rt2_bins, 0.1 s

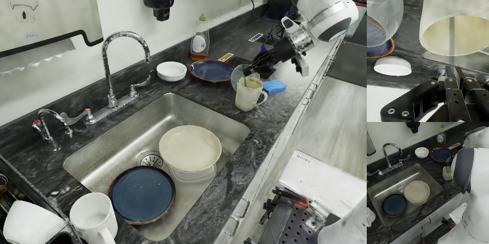R 469 -313 151, 63 38 -68, -52 85 0, 7. Camera 205 449 542, 44 -63 -64, -80 -60 5

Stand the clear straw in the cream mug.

0 128 128 125 128 128 128 254
